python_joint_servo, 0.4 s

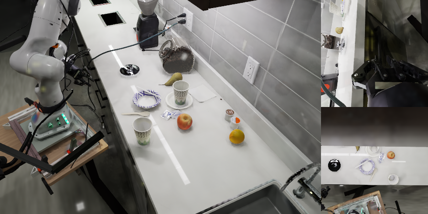R joints 27 41 32 -133 -72 102 62, 306 220 -78, 46 -67 -58, -63 21 -74, 38. Camera -191 -1013 876, 49 54 -68, 74 -67 0
arm.servo_j([0.464, 0.720, 0.562, -2.321, -1.261, 1.786, 1.090])
arm.gripper.move(0.038)

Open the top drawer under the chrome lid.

arm.servo_j([0.452, 0.731, 0.533, -2.326, -1.299, 1.808, 1.095])
